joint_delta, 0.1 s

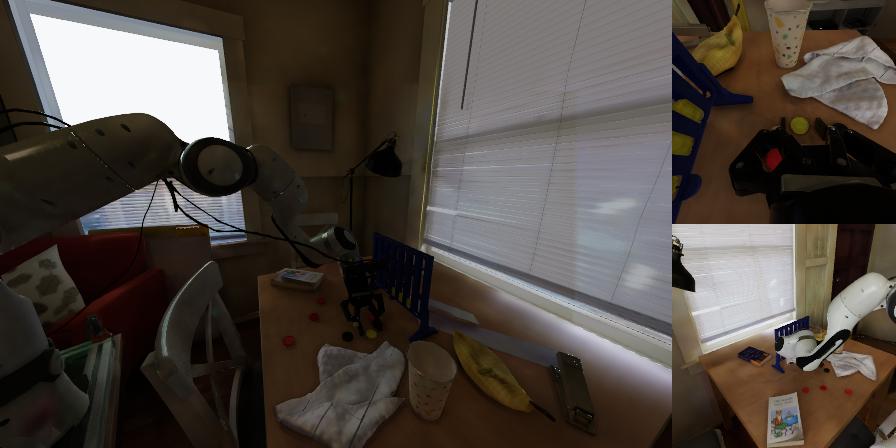R joints -3 61 -4 -77 -45 109 -42, 610 -240 14, -35 -68 -64, -89 46 0, 56. Camera 196 -511 453, 69 69 -24, 71 -71 0

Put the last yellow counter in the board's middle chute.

R500500500500501500501460
